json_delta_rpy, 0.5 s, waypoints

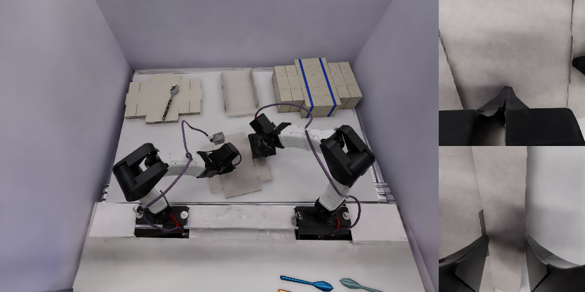R 255 -84 19, 30 18 -94, 23 -97 -11, 46. L 207 43 19, 55 -24 -80, 13 -92 37, 0. Camera -195 47 964, 46 4 -88, 1 -100 -4

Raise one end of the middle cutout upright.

{"right": {"position": {"x": -9.5, "y": 25.0, "z": 36.3}, "rotation": {"roll": 5.4, "pitch": -2.4, "yaw": -0.3}, "grip": 0.50}, "left": {"position": {"x": 9.1, "y": -5.0, "z": -2.1}, "rotation": {"roll": 0.0, "pitch": -0.8, "yaw": 1.0}}}
